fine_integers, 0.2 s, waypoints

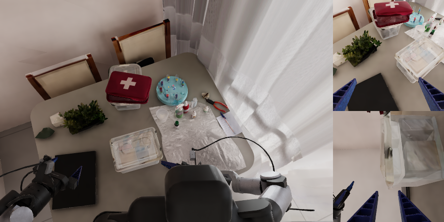R 283 51 108, 46 89 1, -1 1 -100, 34. L 246 418 347, 76 -32 -57, -38 -93 1, 103. Camera 18 52 1320, 40 -2 -91, -5 -100 0
28313,5141,10752,-15267,3817,-3673,3407,24589,41844,34667,25786,-5036,13524,10340

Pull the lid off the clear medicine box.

29768,3873,10586,-15383,3423,-3508,2764,24589,41844,34667,25786,-5036,13524,10340
